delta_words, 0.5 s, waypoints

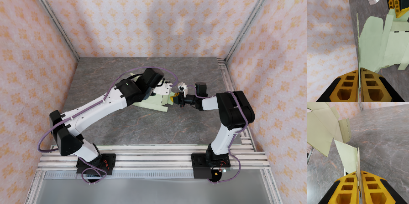R 116 779 469, -89 34 30, 42 38 83, 1. L -1 570 442, 21 60 77, -13 80 -59, 1. Camera 851, 0 87 49, 100 0 0

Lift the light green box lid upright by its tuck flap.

R right 1 up 1 away 3 tipaway 1 cw 1 tipright 1 close 1 L left 1 down 9 away 3 tipnear 1 ccw 1 tipleft 1 close 1
